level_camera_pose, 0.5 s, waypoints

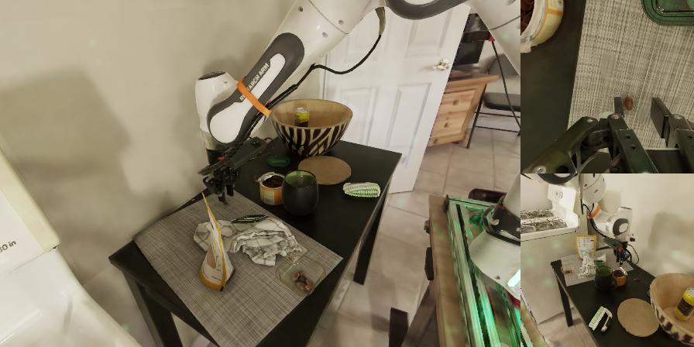R -123 499 674, -1 100 -2, -58 -2 -81, 33. Camera 542, -2 54 84, 100 4 0
R469625419499600498442498419033

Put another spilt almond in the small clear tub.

R468631420501600500443500418033
